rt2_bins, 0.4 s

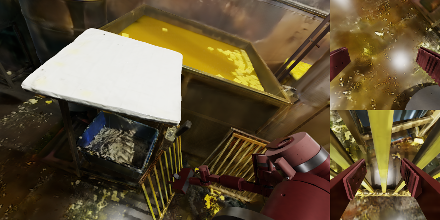R 334 -552 41, 55 21 -81, 38 -92 3, 47. L 469 402 219, 50 0 -87, -1 -100 0, 92. Base. Head -41 51. Camera 209 -34 1140, 43 -57 -70, -60 -76 25

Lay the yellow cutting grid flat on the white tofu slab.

0 136 132 117 128 128 128 128 128 128 128 128 128 128 0 128 128 128 128 128
